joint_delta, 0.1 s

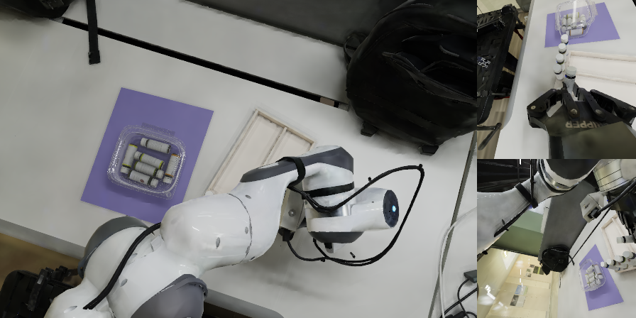R joints -9 52 -36 -93 49 94 27, 476 -257 100, -14 62 -78, 98 -1 -18, 22. Camera 353 -221 1334, 18 6 -98, 29 -96 -1

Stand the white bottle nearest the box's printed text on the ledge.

R382572558607523368429479
